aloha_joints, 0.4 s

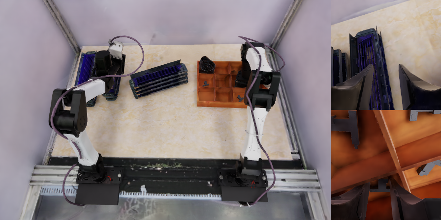R joints -5 141 124 -78 14 109, 465 -360 21, -12 -23 -97, -91 42 2, 30. L joints -6 105 64 22 1 12, 531 257 144, 93 -11 -34, -18 -96 -19, 39. Camera -184 -40 956, 48 6 -88, 3 -100 -6
[-0.099, 1.834, 1.108, 0.392, 0.012, 0.218, 0.44, -0.093, 2.460, 2.161, -1.357, 0.247, 1.910, 0.35]

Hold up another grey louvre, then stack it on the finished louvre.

[-0.093, 1.935, 1.152, 0.472, -0.175, 0.135, 0.44, -0.093, 2.460, 2.161, -1.356, 0.247, 1.910, 0.35]
